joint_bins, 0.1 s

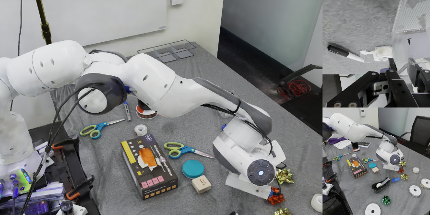R joints -30 66 -6 -63 68 115 -113, 734 -277 71, 52 61 -61, -67 72 15, 23. Camera 113 -830 882, 35 71 -61, 90 -45 -1

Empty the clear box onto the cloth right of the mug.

128 125 127 127 127 126 130 151
